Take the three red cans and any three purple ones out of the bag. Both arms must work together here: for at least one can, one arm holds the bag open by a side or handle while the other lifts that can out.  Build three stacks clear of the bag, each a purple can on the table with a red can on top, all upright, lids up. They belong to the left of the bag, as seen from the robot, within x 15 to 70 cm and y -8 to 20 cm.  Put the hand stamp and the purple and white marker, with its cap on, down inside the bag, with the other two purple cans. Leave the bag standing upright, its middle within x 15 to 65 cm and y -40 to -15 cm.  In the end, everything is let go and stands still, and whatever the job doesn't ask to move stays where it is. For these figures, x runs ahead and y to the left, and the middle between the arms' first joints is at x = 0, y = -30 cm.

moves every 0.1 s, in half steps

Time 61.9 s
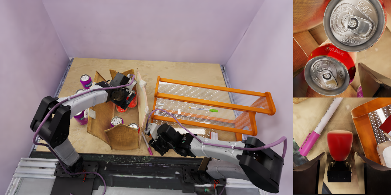C556 R518712318448580531551500586040 L468694374511586550583520448072

R499498498500500500465 L509516516502502499476
R499498498500500500475 L511518514500502500481
R499498498500500500476 L511516514500502500481
R499498498500500500476 L511516514500502500481
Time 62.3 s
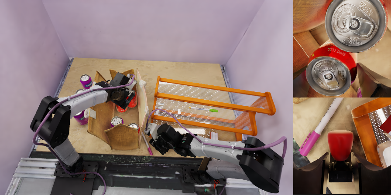C556 R517712318448580531551500586034 L468694375510586550583520448070

R500498500500500500476 L511516514
R505478496498500497490 L504496505497500500490
R509458496 L498476494496500501490
R517428490496500495490 L495450484
R519400488 L495422474
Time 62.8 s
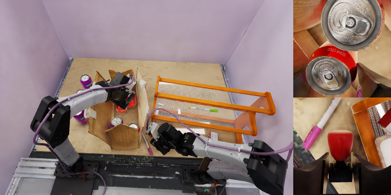C556 R519706317449581530551500586034 L467693373509588547583520447070

R515366494498504497490 L500374470505496496490
R515350496495508494490 L507326472516496488490
R513338500492514489490 L515282474530494480490
R516338501490518487490 L519256478541492475490
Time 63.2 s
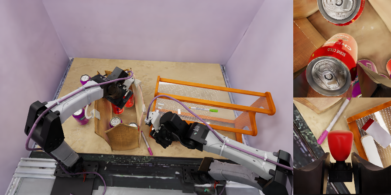C556 R516681319446578532552500585034 L465679366507589544584519449070

R521344502488522484490 L519252476545490474490
R527348503486526481490 L520262470543490473490
R520354517486544481490 L522270466541492475490
R514356532487560482490 L520274463540494473490
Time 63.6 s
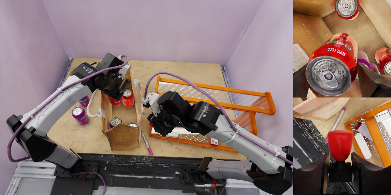C556 R513653322451580535561502579034 L466650361510582556587520455070

R494386552487578490490 L504272479546492471490
R477416567489588496490 L489274498549490469490
R443446577492590516490 L448322544548484474490
R409456585497588532490 L418372581543480481490
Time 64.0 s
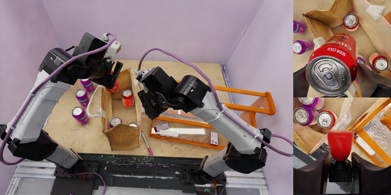C556 R503639333463581546584508553034 L461623361513572569592517465070

R380464587503580550490 L384424609534474489490
R360462589509576563490 L379438615535476494490
R353468587515570566490 L391440618538482494490
R349468585516566568490 L399438625542486493490
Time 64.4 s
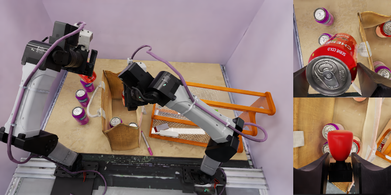C556 R483640342463574557593527526034 L434624373494572569597520487070

R389510572507552540490 L409460635536486491490
R431554559498538511490 L411480641530486490490
R483580550493524490490 L435518638516490485490
R512588543491516482490 L456542632508494481490
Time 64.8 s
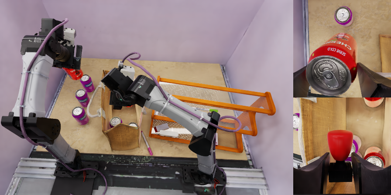C556 R470651348467574559594532512034 L415636386484579559598518502070

R530568540494514482490 L483554622502498476490
R535560537495512484490 L502560616500500473490
R523542528497510490490 L512546606504500475490
R516528518498508491490 L515538591503500478490
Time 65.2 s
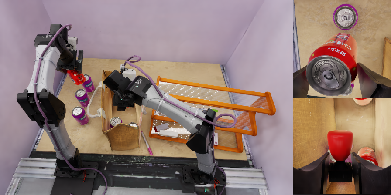C556 R474658351475578557596526508034 L409657397489590542599509506070

R509514516502506496490 L516512578510500483490
R509508516502506496490 L515492571516502485490
R509506516503506498490 L517466560524504489490
R509506516503506498490 L520456550527504493490
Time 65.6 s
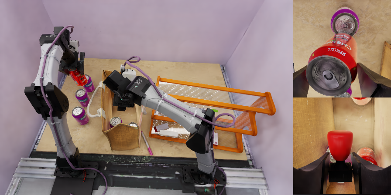C556 R474659351475578557597525508034 L408664401493593536600505508070

R508504514 L522456546528504494490
R507504510 L523456545526506495490
R507504510 L523456545526506495490
R506504508 L523456545526506495490
